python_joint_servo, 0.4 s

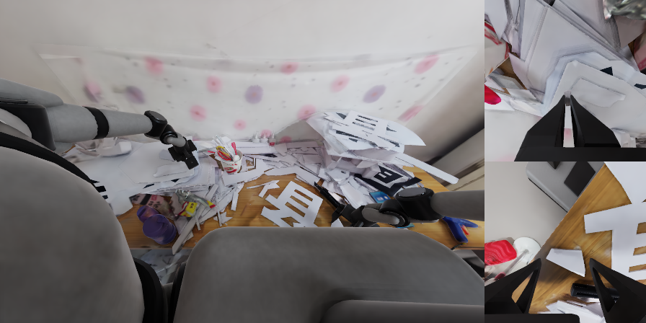R joints -74 80 -115 -104 -29 -13 -31, 239 -335 38, -4 7 -100, 78 62 1, 82. L joints -74 52 -85 -74 -31 -27 -46, 519 317 128, 18 9 -98, -61 79 -4, 8. Torso joints 600. Base. Camera 62 58 588, 70 0 -71, 0 -100 1
right.servo_j([-1.290, 1.404, -1.999, -1.810, -0.506, -0.230, -0.538])
right.gripper.move(0.082)
left.servo_j([-1.288, 0.915, -1.488, -1.293, -0.533, -0.477, -0.796])
left.gripper.move(0.008)
torso.move(0.600)
base.move(0.000, 0.000, 0.000)

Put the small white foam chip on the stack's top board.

right.servo_j([-1.310, 1.411, -1.970, -1.803, -0.766, -0.386, -0.505])
right.gripper.move(0.071)
left.servo_j([-1.204, 0.798, -1.338, -1.055, -0.419, -0.369, -0.909])
left.gripper.move(0.001)
